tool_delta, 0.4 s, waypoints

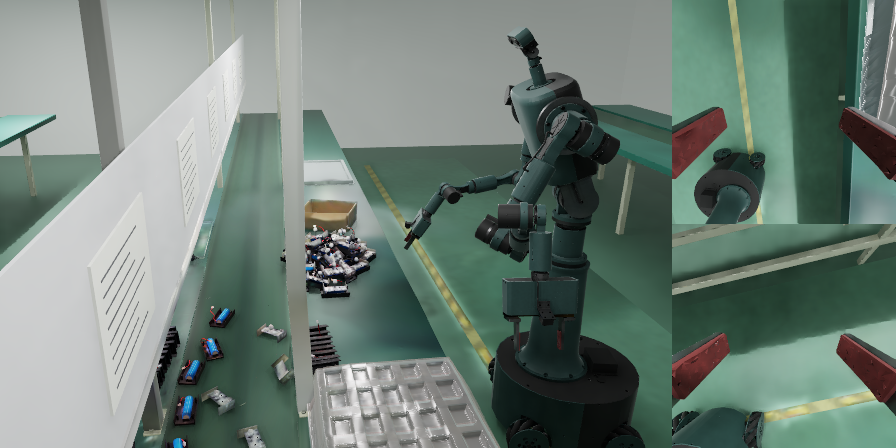R 298 922 2298, -52 86 2, 12 5 99, 86. L 441 686 1119, 1 97 -26, -100 0 -4, 86. Base. Camera 822, 0 34 94, 100 0 0

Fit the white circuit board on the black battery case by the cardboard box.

R500500500 L500500500500500500500 B518508479
